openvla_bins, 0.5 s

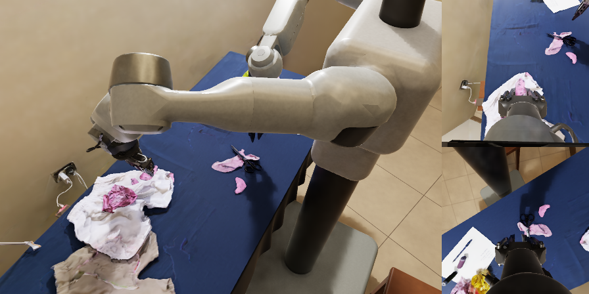R 120 -29 1161, 0 65 76, -86 39 -33, 26. L -234 82 1075, 13 47 88, 86 39 -33, 35. Camera 935, 0 -66 -75

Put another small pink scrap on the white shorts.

109 150 120 128 120 119 78 121 142 135 128 129 128 82
